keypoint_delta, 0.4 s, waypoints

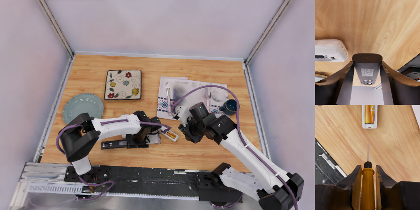R 150 788 265, -39 89 25, 58 2 81, 18. L -129 894 264, -19 98 -1, 10 1 -100, 39. Camera 937, 1 88 47, 100 -1 0

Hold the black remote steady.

R500500500510500514489499485 L508490514521498498490500457
